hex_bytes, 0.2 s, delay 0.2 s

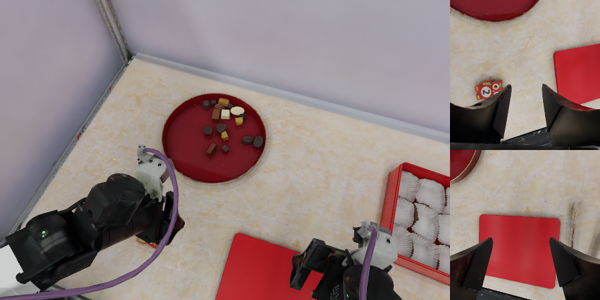R 181 599 60, 2 68 73, 94 24 -24, 89. L -116 599 153, 49 73 49, 85 -26 -46, 48. Camera 750, 0 89 46, 100 0 0

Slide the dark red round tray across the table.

80080080080080080000090B6879378F77BA7797E0
